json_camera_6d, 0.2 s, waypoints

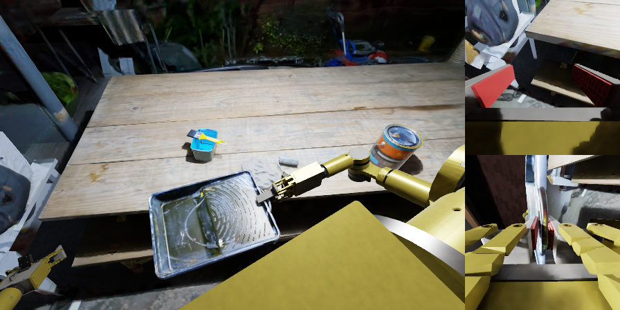R 92 140 693, -91 40 -7, 20 58 79, 13. L -642 341 761, -37 -7 93, 89 -32 33, 83. Base. Head -30 48. Camera 858, 0 -65 -76
{"right": {"position": [0.092, 0.140, 0.693], "rotation": [-0.355, -0.707, 0.612, 0.197, 0.583, 0.788], "gripper": 0.013}, "left": {"position": [-0.642, 0.341, 0.761], "rotation": [-0.271, -0.945, -0.181, 0.889, -0.318, 0.329], "gripper": 0.083}, "base": [0.000, 0.000, 0.000], "head": [-0.521, 0.836]}

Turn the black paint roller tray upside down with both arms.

{"right": {"position": [0.092, 0.140, 0.693], "rotation": [-0.354, -0.707, 0.612, 0.197, 0.583, 0.788], "gripper": 0.000}, "left": {"position": [-0.640, 0.315, 0.765], "rotation": [-0.172, -0.962, -0.212, 0.916, -0.235, 0.325], "gripper": 0.083}, "base": [0.000, 0.000, 0.000], "head": [-0.520, 0.835]}
